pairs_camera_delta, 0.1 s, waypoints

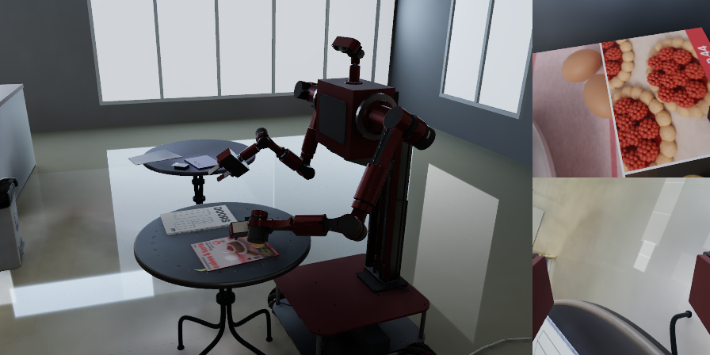R -244 -10 2256, -81 53 24, 51 45 73, 61. L -76 227 1859, -18 35 92, 97 -8 22, 84. Camera 873, 0 -94 -34

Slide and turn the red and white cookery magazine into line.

R: position x=-53 y=-35 z=+94 rotation rx=+11.3 ry=-2.3 rz=-2.8 grip=+11 | L: position x=+24 y=-16 z=-8 rotation rx=+0.0 ry=+3.3 rz=+1.3 grip=+1
